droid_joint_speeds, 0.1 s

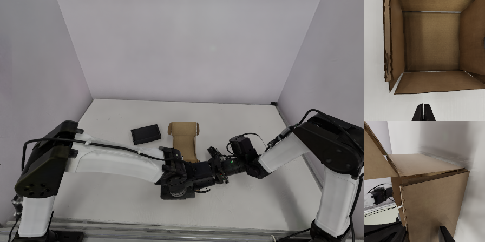R joints 36 109 38 30 -49 57, 236 -72 49, -4 90 -43, 1 -43 -90, 30. L joints -76 118 88 -53 -21 -77, 160 11 70, 39 -3 -92, 3 -100 4, 0. Camera -172 1 675, 75 1 -66, 2 -100 1

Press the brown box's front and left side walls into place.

[0.00, 0.00, 0.00, 0.00, 0.00, 0.00, 0.67, -0.01, 0.00, -0.02, 0.04, -0.01, -0.01, 1.00]
